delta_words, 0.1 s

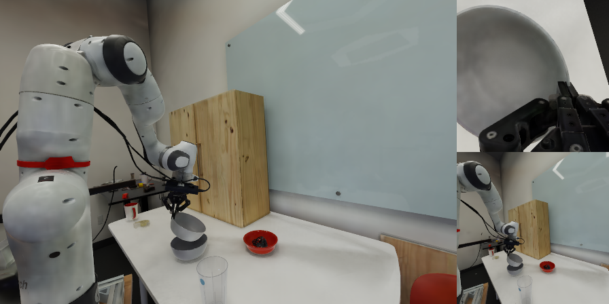R -273 317 827, -28 96 1, -93 -27 -24, 3. Camera 511, 0 5 100, 100 6 0

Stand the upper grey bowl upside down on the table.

R right 58 up 42 near 18 tipaway 6 cw 8 tipleft 7 close 3
